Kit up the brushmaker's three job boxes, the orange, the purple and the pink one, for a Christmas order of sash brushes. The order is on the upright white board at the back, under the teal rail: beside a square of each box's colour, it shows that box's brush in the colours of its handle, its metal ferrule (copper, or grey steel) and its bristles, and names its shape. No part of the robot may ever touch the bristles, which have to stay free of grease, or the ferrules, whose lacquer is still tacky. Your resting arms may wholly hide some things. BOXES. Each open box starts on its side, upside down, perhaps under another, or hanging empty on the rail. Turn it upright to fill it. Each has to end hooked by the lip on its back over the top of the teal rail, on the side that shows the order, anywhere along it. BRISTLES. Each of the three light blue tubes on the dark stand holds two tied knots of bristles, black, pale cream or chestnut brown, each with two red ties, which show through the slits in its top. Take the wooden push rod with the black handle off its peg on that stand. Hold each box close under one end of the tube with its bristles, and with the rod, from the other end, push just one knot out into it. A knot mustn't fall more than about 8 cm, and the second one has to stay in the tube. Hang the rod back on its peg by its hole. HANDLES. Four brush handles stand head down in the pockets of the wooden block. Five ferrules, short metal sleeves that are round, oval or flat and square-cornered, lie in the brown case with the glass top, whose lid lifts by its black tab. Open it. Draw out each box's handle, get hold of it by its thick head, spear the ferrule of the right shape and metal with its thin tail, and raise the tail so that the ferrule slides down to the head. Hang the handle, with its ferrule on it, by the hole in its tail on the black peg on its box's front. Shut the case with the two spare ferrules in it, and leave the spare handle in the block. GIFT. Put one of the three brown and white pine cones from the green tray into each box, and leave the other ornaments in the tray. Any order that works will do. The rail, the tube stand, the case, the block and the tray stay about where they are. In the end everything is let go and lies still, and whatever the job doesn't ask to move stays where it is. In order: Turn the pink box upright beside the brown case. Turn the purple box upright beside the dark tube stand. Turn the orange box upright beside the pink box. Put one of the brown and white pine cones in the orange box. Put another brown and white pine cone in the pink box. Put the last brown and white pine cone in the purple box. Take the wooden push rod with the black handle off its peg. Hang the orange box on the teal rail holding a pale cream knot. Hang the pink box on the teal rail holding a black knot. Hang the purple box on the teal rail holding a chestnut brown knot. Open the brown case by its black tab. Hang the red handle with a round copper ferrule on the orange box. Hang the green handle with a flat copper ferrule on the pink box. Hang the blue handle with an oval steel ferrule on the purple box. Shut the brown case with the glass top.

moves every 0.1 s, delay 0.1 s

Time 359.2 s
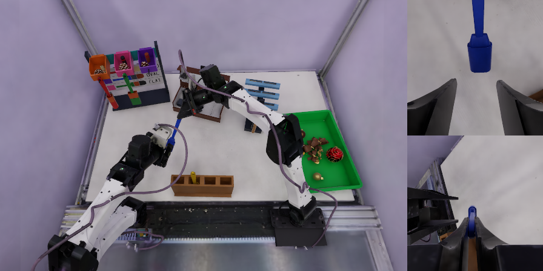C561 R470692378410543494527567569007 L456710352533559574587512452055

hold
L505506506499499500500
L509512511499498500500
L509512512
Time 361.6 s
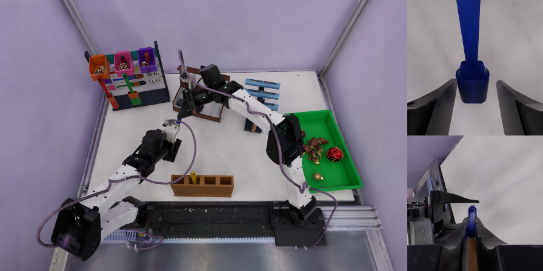C561 R470692378410543494527567569007 L462719360531562573588510454055

L500497502
L501497502
L501497502
L501497501
L500497501
L500497501
L500497501
L501499501
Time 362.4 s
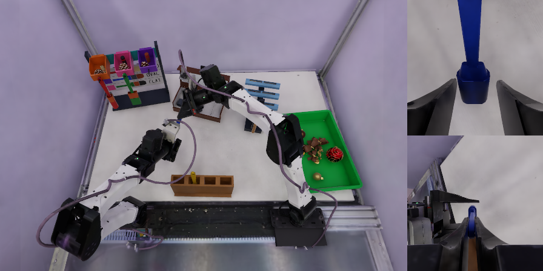C561 R470692378410543494527567569007 L462719360531561573589510455055

L500500500
hold
hold
L500500500500500500460
L500500500500501500460
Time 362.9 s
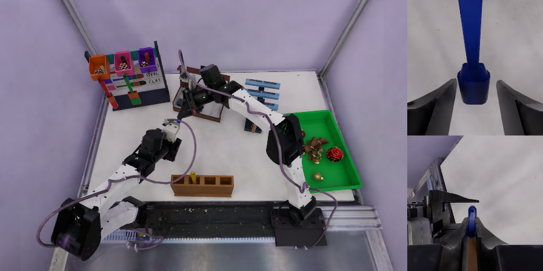C561 R470692378410543494527567569007 L462719360531561573589510455050

L500500500500500500460
L500500500500501500469
L501500499500501500468
L501500499500501500468
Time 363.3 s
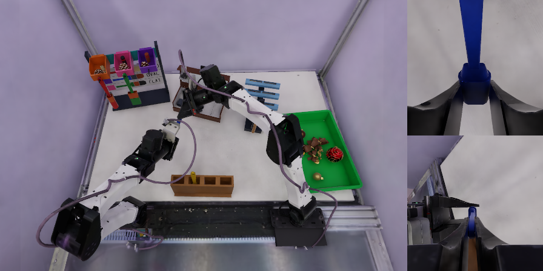C561 R470692378410543494528567569007 L462719360531561573589510455032

L501500499
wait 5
R500500500500500500523
R500500500500500500523
R500500500500500500520
hold
hold
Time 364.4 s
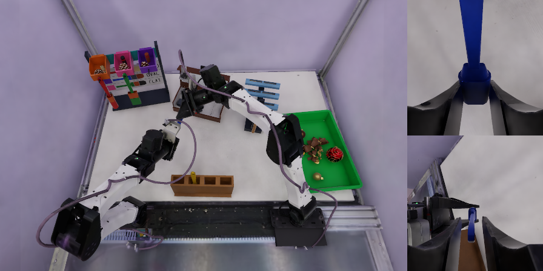C561 R470692378410543494528567569027 L463719360532561572588510453032

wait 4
R513494501
R527488501
R527487501
R531485503500504501500
R529488502500507502500
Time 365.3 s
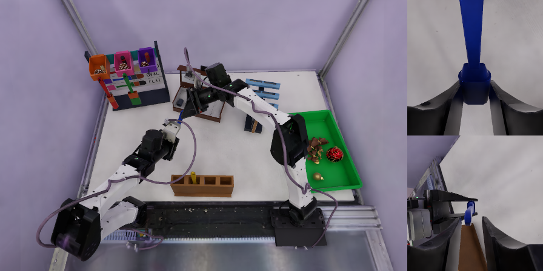C561 R476690378410544496530568567027 L463719360532561573588510453032

R525501501498513503500 L498505501495498501490
R519505507499519504500 L497509501489496503490
R513510515500524505500 L496514502482495505490
R508512521501527506500 L494518502477494507490
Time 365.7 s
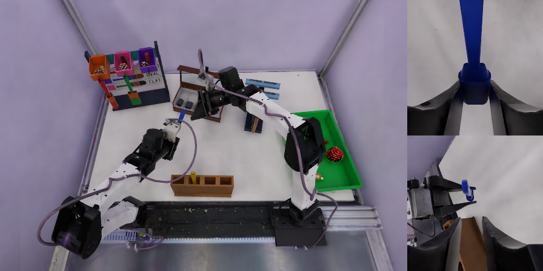C561 R485691376410544504537570561027 L463719361531564571588509453032

R505514524501529507500 L492521500475493508490
R505515526502530508500 L490524496473492508490
R504515527502530509500 L489524493472492509490
R504514527503530509500 L489523492471492509490
